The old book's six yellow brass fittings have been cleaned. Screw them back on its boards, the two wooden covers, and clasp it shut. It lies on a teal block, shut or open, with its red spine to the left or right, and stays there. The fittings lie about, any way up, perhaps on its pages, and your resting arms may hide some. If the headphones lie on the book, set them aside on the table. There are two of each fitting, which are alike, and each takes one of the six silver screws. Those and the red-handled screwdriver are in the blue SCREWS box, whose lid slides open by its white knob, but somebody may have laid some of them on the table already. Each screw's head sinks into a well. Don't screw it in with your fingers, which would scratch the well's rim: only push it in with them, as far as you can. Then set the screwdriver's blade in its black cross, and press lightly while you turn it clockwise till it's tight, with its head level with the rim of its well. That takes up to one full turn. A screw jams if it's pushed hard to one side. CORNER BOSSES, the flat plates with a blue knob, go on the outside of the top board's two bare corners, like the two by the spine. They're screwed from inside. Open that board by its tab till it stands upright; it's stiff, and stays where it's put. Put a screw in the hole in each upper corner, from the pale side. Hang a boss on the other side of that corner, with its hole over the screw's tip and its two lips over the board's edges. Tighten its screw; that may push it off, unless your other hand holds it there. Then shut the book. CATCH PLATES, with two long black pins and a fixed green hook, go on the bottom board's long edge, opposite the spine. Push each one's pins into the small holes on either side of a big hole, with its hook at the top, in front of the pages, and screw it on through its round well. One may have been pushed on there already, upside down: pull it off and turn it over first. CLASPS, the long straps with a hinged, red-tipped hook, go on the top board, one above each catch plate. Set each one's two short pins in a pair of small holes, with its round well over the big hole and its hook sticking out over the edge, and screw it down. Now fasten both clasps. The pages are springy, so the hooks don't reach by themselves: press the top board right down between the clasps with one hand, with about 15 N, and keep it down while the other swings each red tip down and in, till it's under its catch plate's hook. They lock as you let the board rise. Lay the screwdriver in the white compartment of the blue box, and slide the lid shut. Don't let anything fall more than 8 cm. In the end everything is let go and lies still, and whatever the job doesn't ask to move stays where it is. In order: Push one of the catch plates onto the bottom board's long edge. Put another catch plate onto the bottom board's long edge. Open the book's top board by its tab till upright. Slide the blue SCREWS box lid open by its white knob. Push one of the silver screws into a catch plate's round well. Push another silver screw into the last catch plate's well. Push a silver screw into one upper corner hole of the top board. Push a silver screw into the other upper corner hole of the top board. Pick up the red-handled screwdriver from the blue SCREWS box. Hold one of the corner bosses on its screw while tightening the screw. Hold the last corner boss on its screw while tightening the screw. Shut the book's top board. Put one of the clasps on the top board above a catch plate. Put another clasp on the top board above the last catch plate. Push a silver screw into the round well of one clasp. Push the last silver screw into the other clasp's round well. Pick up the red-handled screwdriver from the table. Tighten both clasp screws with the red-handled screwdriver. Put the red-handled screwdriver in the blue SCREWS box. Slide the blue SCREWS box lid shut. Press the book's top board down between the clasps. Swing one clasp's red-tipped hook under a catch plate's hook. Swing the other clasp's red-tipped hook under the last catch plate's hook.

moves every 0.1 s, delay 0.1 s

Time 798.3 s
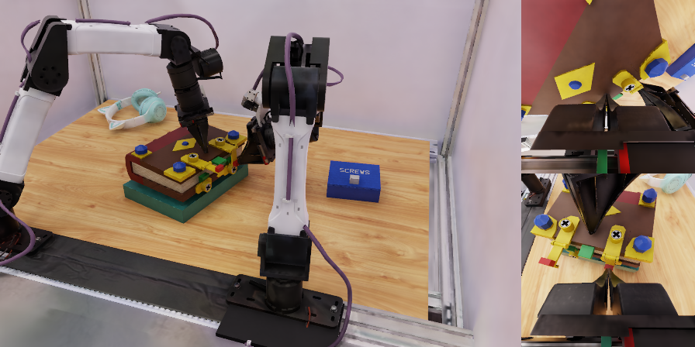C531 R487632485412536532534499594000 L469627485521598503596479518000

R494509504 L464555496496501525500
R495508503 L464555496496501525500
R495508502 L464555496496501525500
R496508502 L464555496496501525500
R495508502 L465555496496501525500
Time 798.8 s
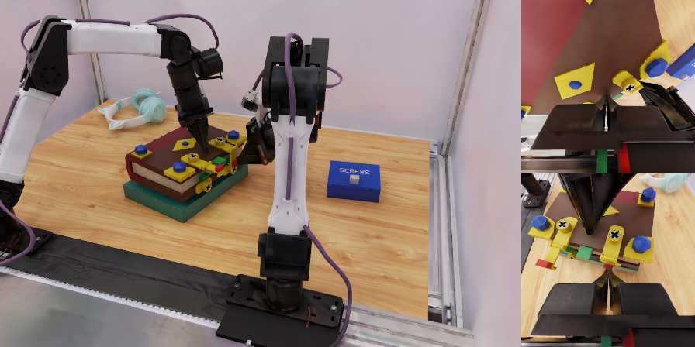C531 R486632486412535532535500594000 L469627485521598503596479518000

R495508502 L465555496496501525500
R495508502 L465555496496501525500
R496508502503499499500 L464555496496501525500
R496508502503499499500 L464555496496501525500
R503500501505499499500 L464555496496501525500
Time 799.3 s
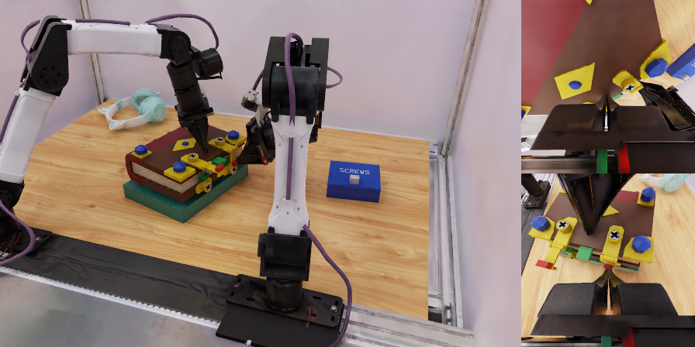C531 R486632486412535532535501594000 L469627485521598503596479518000

R510491500507499500500 L464555496496501525500
R514490496507499500500 L464555496496501525500
R516488492506499500500 L464555496496501525500
R509474490504500500500 L465554496496501525500
R499459489503500500500 L465555496496501525500
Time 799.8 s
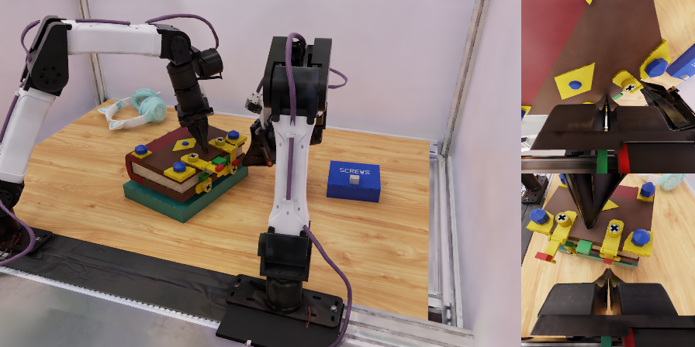C531 R490633485413536533535499594000 L469627485521598503596479518000

R492446488503500500500 L464555496496501525500
R491442487503501501500 L464555496496501525500
R486457477500506501500 L464555496496501525500
R480474466497509502500 L465555496496501525500
R483489470496508502500 L464555496496501525500
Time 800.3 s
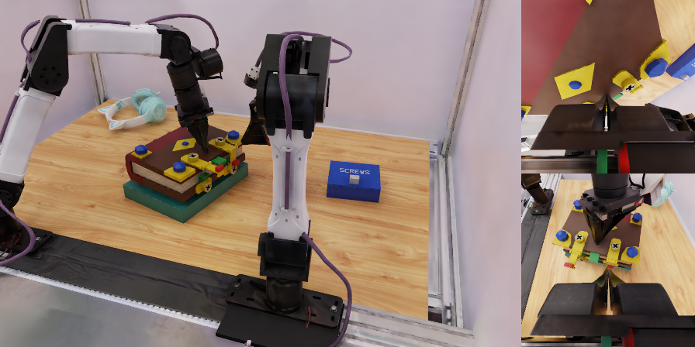C531 R487615478414535538539494592000 L469627485521598503596479518000

R485496475497510501500 L464555496496501525500
R489501484498511501500 L464555496496501525500
R488507481497512501500 L465555496496501525500
R491502488499509501500 L465555496496501525500
R494499494501509500500 L464555496496501525500
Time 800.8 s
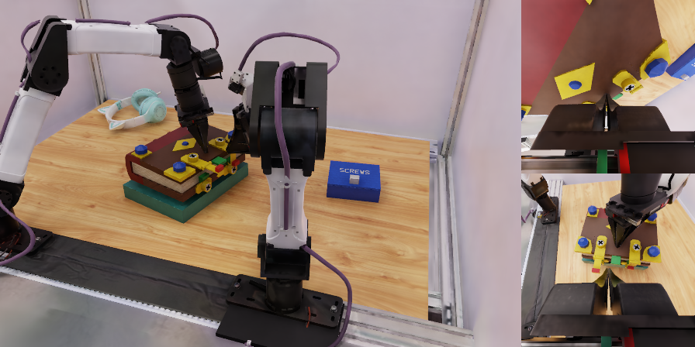C531 R481615468417536544546498589000 L469627485521598503596479518000

R496501496500509500500 L464555496496501525500
R494506492499508500500 L464555496496501525500
R495503493500507500500 L464555496496501525500
R496502496501506500500 L464555496496501525500
R497503497501506500500 L465555496496501525500
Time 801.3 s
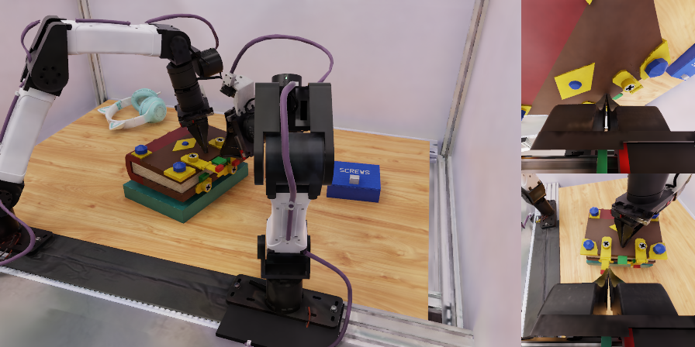C531 R479615464421536549553499585000 L469627485521598503596479518000

R497504496501506500500 L465554496496501525500
R497503495501506500500 L465555496496501525500
R498501498501505500500 L464555496496501525500
R500500500501504500500 L464555496496501525500
R501501502501503500500 L464555496496501525500
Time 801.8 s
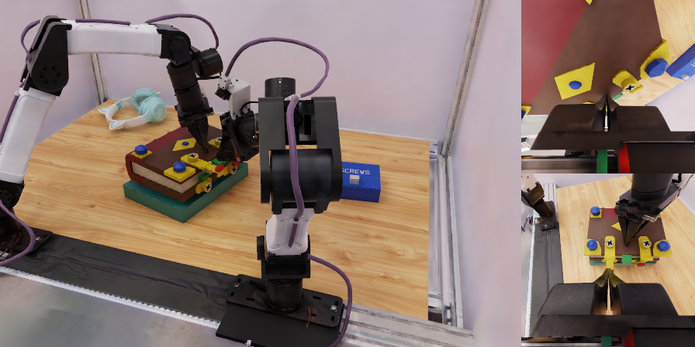C531 R477616462423537552556500583000 L469627485521598503596479518000

R501502502 L464555496496501525500
R500502502 L464555496496501525500
R500502502 L464555496496501525500
L465555496496501525500
L465554496496501525500
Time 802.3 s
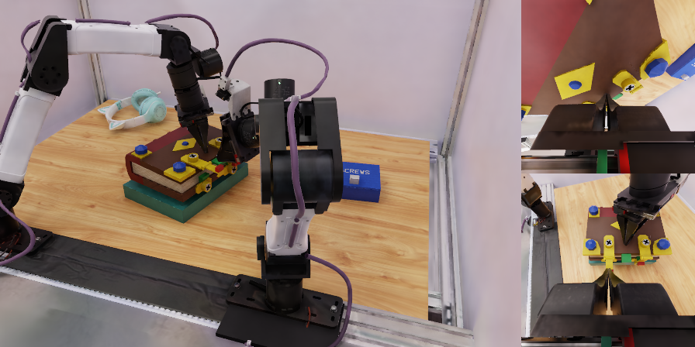C531 R477617462424537553557500582000 L469627485521598503596479518000

R500498501 L464555496496501525500
L464555496496501525500
L464555496496501525500
L465555496496501525500
L465555496496501525500
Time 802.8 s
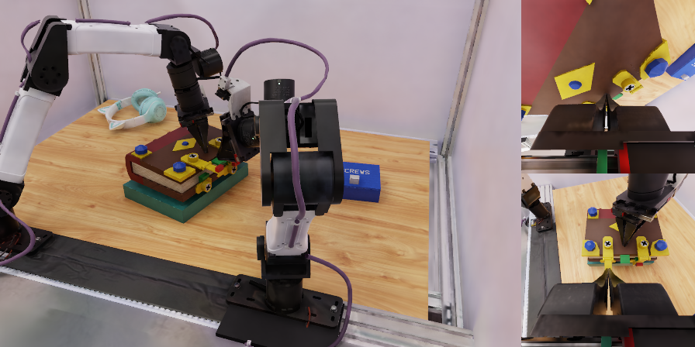C531 R477616463424536554558499582000 L469627485521598503596479518000

L464555496496501525500
R500507498498500499500 L464555496496501525500
R501513497497500499500 L464555496496501525500
R501519497496501498500 L464555496496501525500
R502521497495501498500 L464555496496501525500
R503520500497501498500 L465555496496501525500
R505518502 L465555496496501525500
R502518502 L464555496496501525500
